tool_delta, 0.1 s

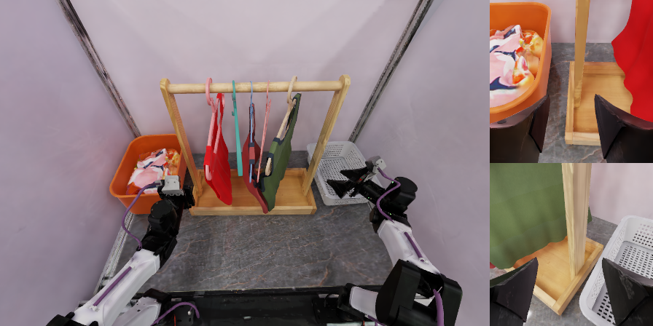R 335 592 449, -59 2 81, 81 3 59, 76. L -246 623 423, -5 8 100, 100 0 5, 52. Camera 848, -1 75 66, 100 2 0

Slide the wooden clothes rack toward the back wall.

R504501501501501499502 L500500500500500500499
